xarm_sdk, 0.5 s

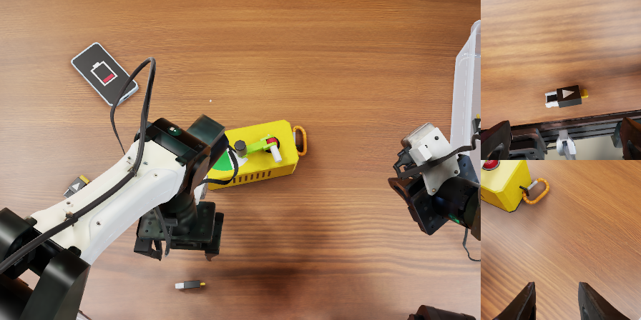R 237 -217 152, 52 39 -77, 60 -80 0, 28. L 143 108 76, -37 -3 -93, -8 -99 6, 72. Camera 19 35 906, 31 -2 -95, -1 -100 1
right.set_servo_cartesian([236.8, -217.3, 152.0, 179.6, -40.1, 37.4])
right.set_gripper_position(252)
left.set_servo_cartesian([143.2, 107.8, 75.7, 176.0, 21.5, -6.1])
left.set_gripper_position(648)

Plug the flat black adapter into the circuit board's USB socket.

right.set_servo_cartesian([236.7, -217.4, 151.8, 179.7, -40.0, 37.4])
right.set_gripper_position(249)
left.set_servo_cartesian([121.5, 107.0, 60.5, 181.2, 26.1, 5.1])
left.set_gripper_position(644)
